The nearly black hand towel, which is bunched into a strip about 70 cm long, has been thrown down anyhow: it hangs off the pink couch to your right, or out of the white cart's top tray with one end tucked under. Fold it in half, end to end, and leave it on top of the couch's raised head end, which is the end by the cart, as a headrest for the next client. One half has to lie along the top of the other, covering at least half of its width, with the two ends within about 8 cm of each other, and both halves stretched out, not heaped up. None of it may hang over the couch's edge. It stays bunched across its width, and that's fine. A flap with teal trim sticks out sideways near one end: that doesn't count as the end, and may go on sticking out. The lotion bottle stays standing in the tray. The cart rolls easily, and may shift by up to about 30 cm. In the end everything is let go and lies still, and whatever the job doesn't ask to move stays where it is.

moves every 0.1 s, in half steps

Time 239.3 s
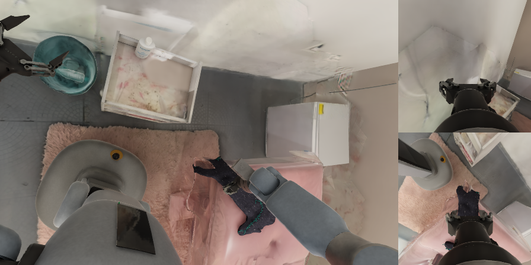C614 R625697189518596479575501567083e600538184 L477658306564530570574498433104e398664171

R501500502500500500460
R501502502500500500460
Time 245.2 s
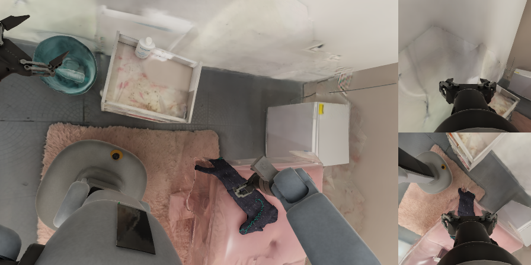C614 R624675195515597482577500563102e586525170 L477658306564530570574498433104e398664171

R489508491e509502495
Re507502490
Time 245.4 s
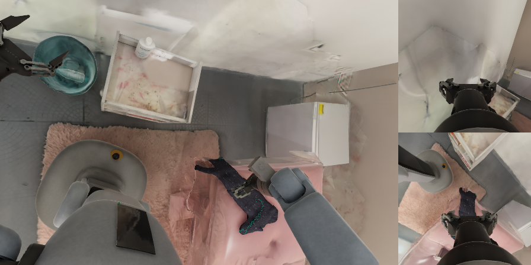C614 R624676194516597481577500564102e587525170 L477658306564530570574498433104e398664171

hold
hold
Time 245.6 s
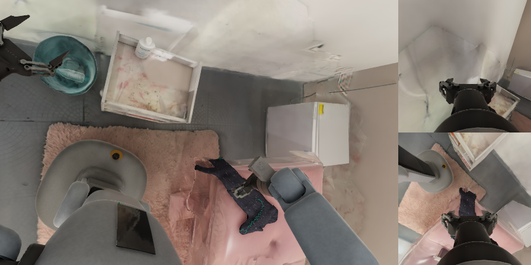C614 R623676195515597481577500564102e587525170 L477658306564530570574498433104e398664171

hold
R498506501495502497500
R497514505492502494500
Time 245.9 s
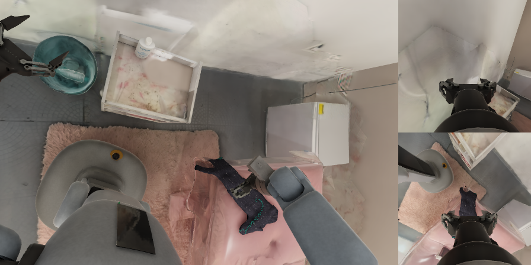C614 R623677194516596479578501563102e587526172 L477658306564530570574498433104e398664171

R496532514484504488500
R493544519479506483500
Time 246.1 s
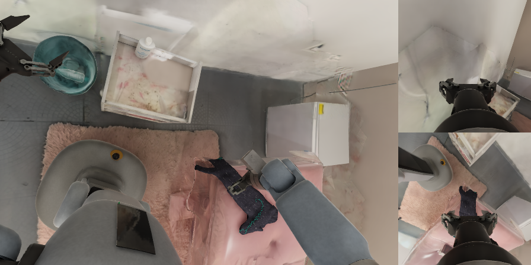C614 R622680195520594472579501561102e587529180 L477658306564530570574498433104e398664171

R490552524474506481500
R490554524471506479500
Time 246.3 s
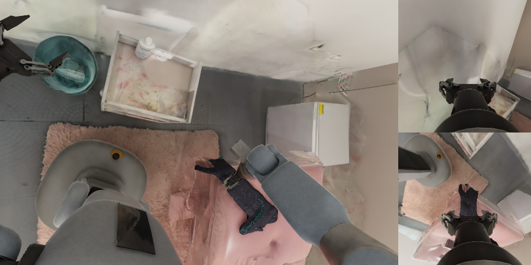C614 R621685197526589462581501558102e586535194 L477658306564530570574498433104e398664171

R494556523474506481500e462580638
R497554518476506482500e449584627
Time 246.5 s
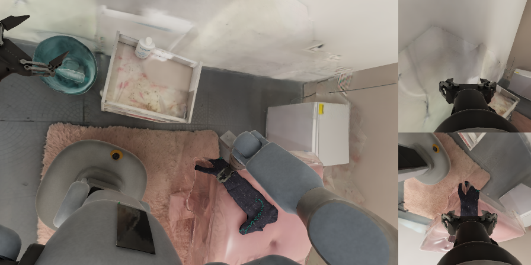C614 R620691198530583453583501556102e583542206 L477658306564530570574498433104e398664171

R509546504486502487500
R513540496
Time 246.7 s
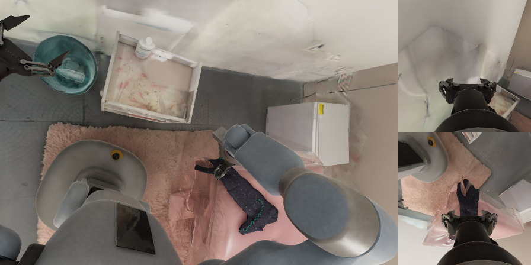C614 R620695199533580450583500556102e580548214 L477658306564530570574498433104e398664171

R511528488
R510524491
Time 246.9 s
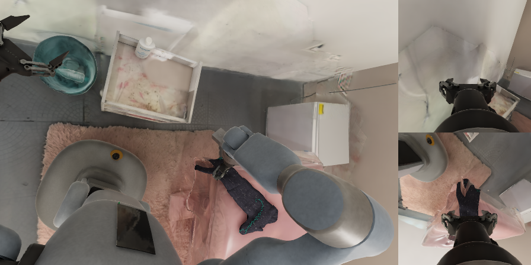C614 R621698197533580450583500556102e582550215 L477658306564530570574498433104e398664171

R510520493
R508516491
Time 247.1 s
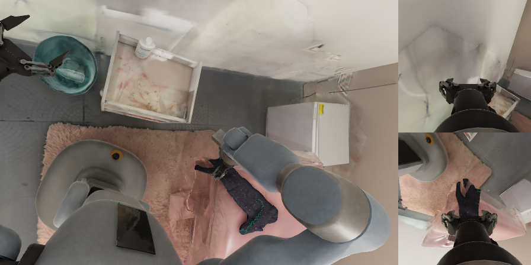C614 R622700196533580450583500556102e583552215 L477658306564530570574498433104e398664171

R507514494
R507512494
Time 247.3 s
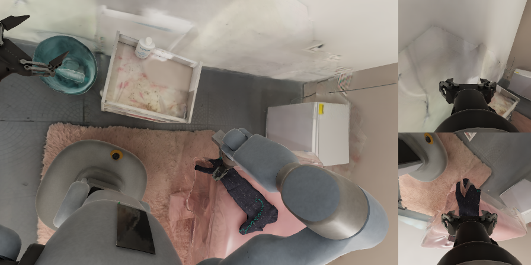C614 R623701196533580450583500556102e584553216 L477658306564530570574498433104e398664171

R507512494
R507514494
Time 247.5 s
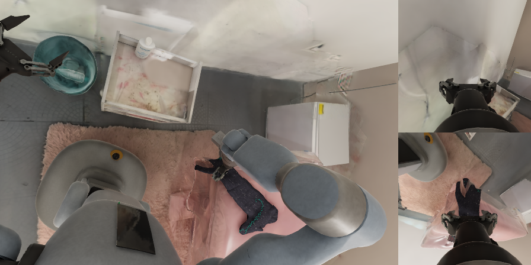C614 R623702195533580450583500556102e584554216 L477658306564530570574498433104e398664171

R507512496
R504506499500500500460
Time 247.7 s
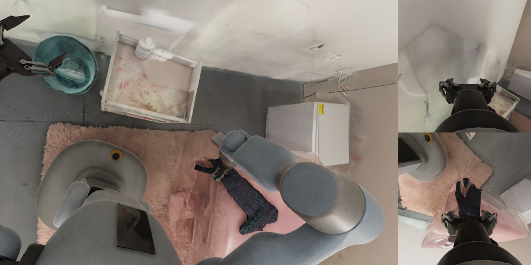C614 R623703194533580450583500556098e585554216 L477658306564530570574498433104e398664171

R503502503500500500460
R503502503500500500460
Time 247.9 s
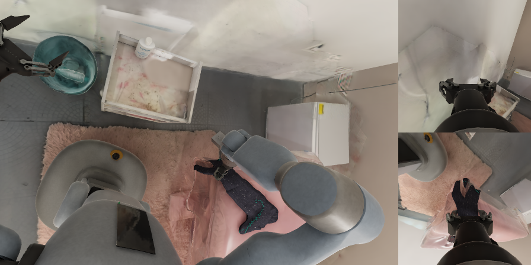C614 R623703194533580450583500556080e585554216 L477658306564530570574498433104e398664171

R502502501500500500460
R502500501500500500460
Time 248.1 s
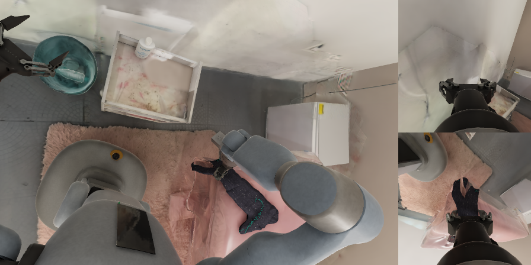C614 R623703194533580450583501556080e585555216 L477658306564530570574498433104e398664171

R502500501500500500460
hold
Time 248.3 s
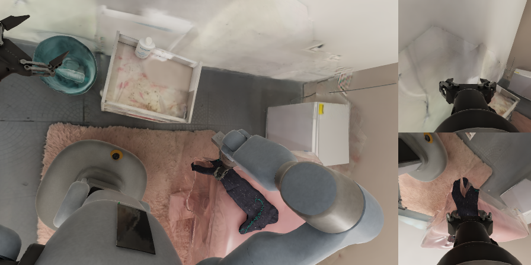C614 R624703194533580450583501556080e585555216 L477658306564530570574498433104e398664171

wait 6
R498494501
R498488501
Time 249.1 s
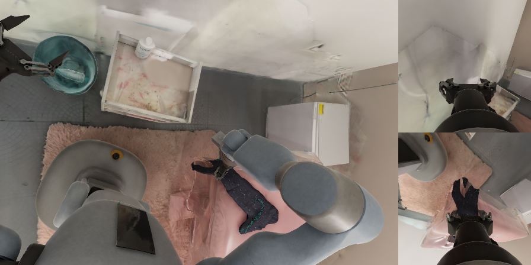C614 R624703195533580450583501556080e585555216 L477658306564530570574498433104e398664171

R497476505
R493468506
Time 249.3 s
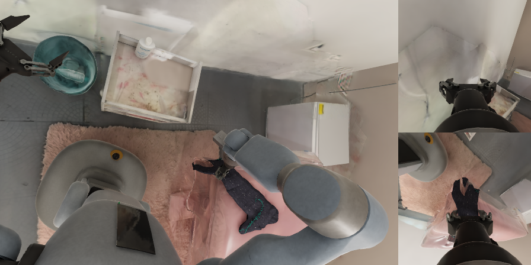C614 R624701195533580450583501556080e585553215 L477658306564530570574498433104e398664171

R496458507505500503490
R498450509510502505490
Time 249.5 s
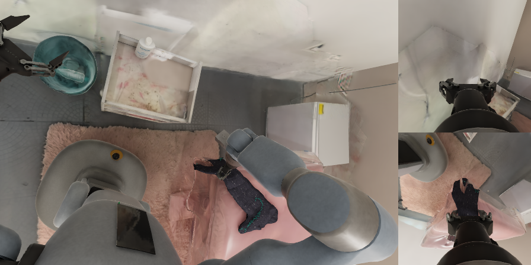C614 R623696196532582452583500556080e583548211 L477658306564530570574498433104e398664171

R502440508515504510490
R504434507520502513490
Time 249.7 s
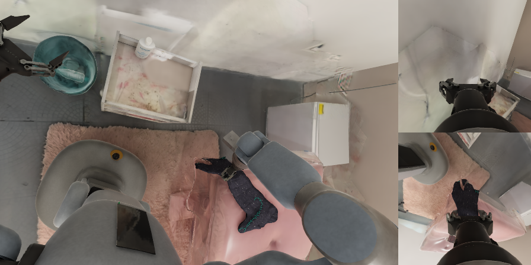C614 R624690198528586457584500555080e583541204 L477658306564530570574498433104e398664171

R503446503517502510490
R498464501510502507490
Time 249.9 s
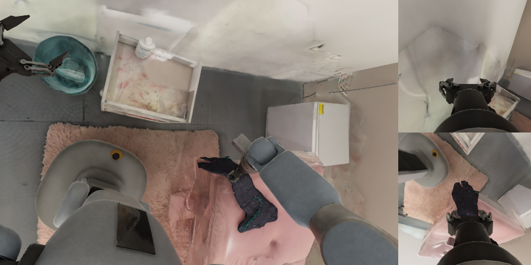C614 R625685198525589461584500554080e584536197 L477658306564530570574498433104e398664171

R496484499
R498494499
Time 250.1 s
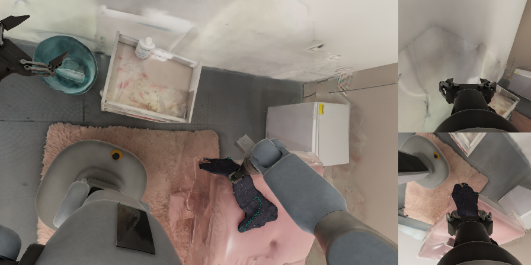C614 R625683198524589462584500554080e584534195 L477658306564530570574498433104e398664171

R496500499
R496500499
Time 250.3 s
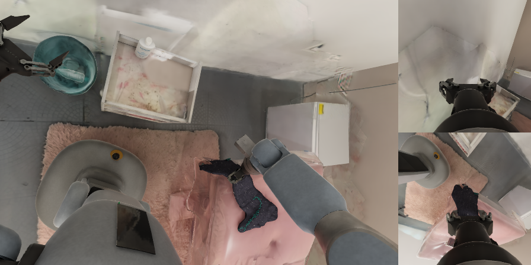C614 R625683198524589462584500554080e584534195 L477658306564530570574498433104e398664171

hold
hold
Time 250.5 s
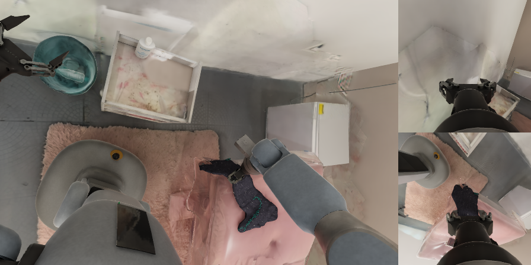C614 R625683198524589462584500554080e584534195 L477658306564530570574498433104e398664171

hold
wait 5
R505484503505502503490
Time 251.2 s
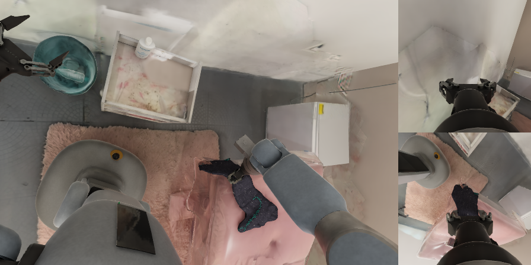C614 R624683198524589462584500554080e584534195 L477658306564530570574498433104e398664171

R510468505509502504490
R522436510519506507490
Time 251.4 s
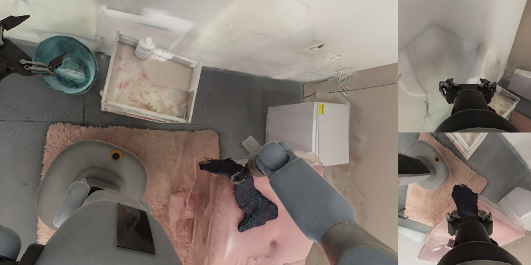C614 R625680199522591465584500554080e583532191 L477658306564530570574498433104e398664171

R523416516525506514490
R535398521529508515490
